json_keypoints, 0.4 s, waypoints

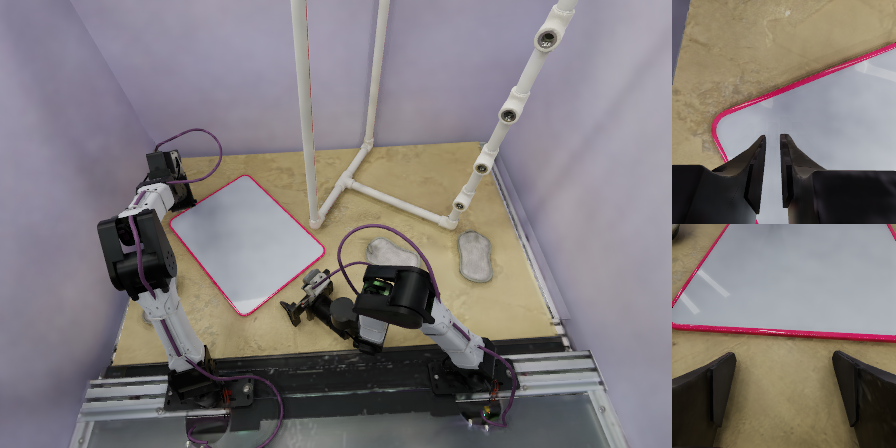R 236 111 18, 69 72 -8, 72 -69 -4, 89. L 511 431 68, 61 19 -77, 30 -95 0, 14. Camera -158 10 915, 56 -2 -83, -5 -100 -2
{"right": {"points": [153.8, 23.6, 27.2, 196.8, 148.0, 20.5, 275.3, 73.2, 15.9]}, "left": {"points": [438.2, 408.2, 160.1, 516.3, 414.8, 67.7, 506.0, 447.7, 67.7]}}

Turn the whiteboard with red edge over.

{"right": {"points": [155.1, 20.9, 17.5, 198.7, 144.5, 3.1, 276.9, 68.5, 1.3]}, "left": {"points": [519.6, 388.0, 166.0, 599.5, 407.1, 78.0, 591.6, 426.5, 77.4]}}
